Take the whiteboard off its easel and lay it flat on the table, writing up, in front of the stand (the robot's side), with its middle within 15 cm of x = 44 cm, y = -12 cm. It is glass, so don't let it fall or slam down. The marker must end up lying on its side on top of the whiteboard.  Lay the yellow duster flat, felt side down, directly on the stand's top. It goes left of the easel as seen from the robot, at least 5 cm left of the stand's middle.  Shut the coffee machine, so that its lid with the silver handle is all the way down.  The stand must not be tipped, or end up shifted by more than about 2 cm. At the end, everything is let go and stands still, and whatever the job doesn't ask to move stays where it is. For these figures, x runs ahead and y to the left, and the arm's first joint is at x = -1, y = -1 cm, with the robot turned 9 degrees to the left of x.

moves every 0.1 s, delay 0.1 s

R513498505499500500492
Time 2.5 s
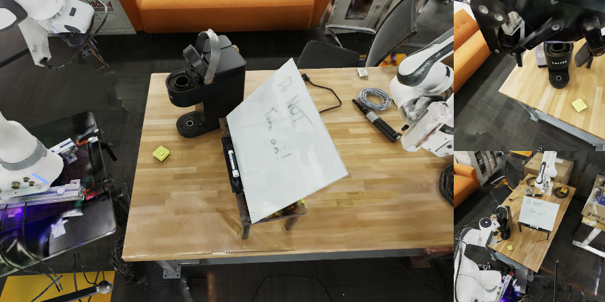C557 R408632421512593535452474584088e292568346

R526496509497501499492
R552491518495501499478
R574487526492502498484
R590486532489502499471
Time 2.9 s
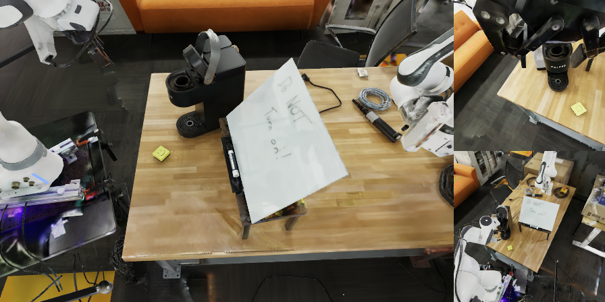C557 R414631423514593534453476585072e297564350

R598487537488502500482
R602488539488503500468
R604488538488503500476
R604487537488504499470
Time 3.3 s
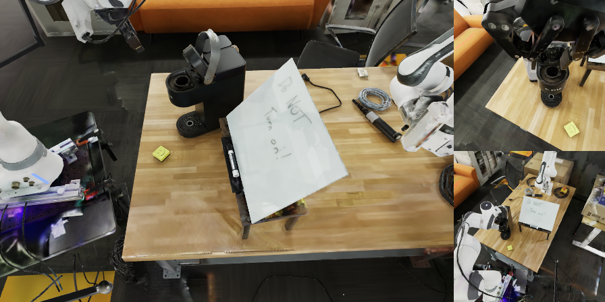C557 R438627431516595525453484587042e319554363

R602485536488504499480
R598486535489504499468
R596486534489504500474
R591490533492504500484
